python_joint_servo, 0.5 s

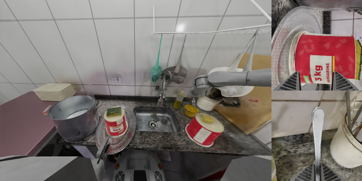R joints 51 -74 -144 -107 122 -15 -58, 468 -527 328, 52 -47 -71, -41 -87 27, 8. L joints 143 48 28 -139 -109 -48 -28, 108 203 249, 95 -4 -30, 30 -2 95, 55. Base. Camera -111 26 774, 84 0 -54, 0 -100 -1
right.servo_j([0.893, -1.291, -2.508, -1.873, 2.126, -0.259, -1.020])
right.gripper.move(0.008)
left.servo_j([2.503, 0.836, 0.488, -2.431, -1.910, -0.843, -0.483])
left.gripper.move(0.055)
base.move(0.000, 0.000, 0.000)

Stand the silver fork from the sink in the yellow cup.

right.servo_j([0.773, -1.208, -2.614, -1.836, 2.121, 0.069, -0.969])
right.gripper.move(0.000)
left.gripper.move(0.056)
